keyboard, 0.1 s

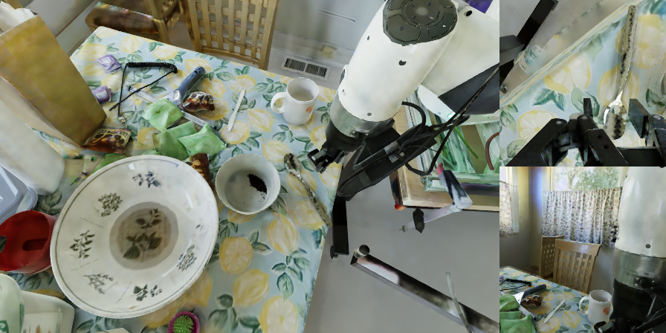R 177 512 267, 1 100 1, -84 2 -54, 42. Camera 621, 1 89 45, 100 -1 0

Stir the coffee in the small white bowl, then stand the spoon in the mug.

> a1 f7 s5 e1
